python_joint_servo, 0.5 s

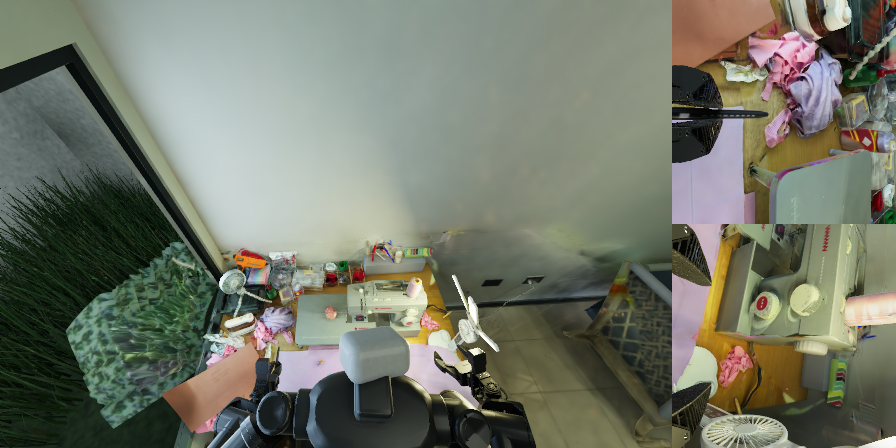R joints 58 -9 -49 -160 -29 45 32, 269 -341 239, 78 21 -59, 27 -96 2, 92. L joints 77 42 22 -136 50 8 20, 226 374 83, 72 3 -69, 4 -100 0, 9. Camera -86 61 1338, 68 4 -73, 4 -100 -2
right.servo_j([1.020, -0.164, -0.855, -2.789, -0.508, 0.780, 0.560])
right.gripper.move(0.092)
left.servo_j([1.350, 0.741, 0.379, -2.373, 0.865, 0.144, 0.346])
left.gripper.move(0.009)

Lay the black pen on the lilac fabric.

left.servo_j([1.397, 0.746, 0.409, -2.392, 0.859, 0.135, 0.324])
left.gripper.move(0.000)
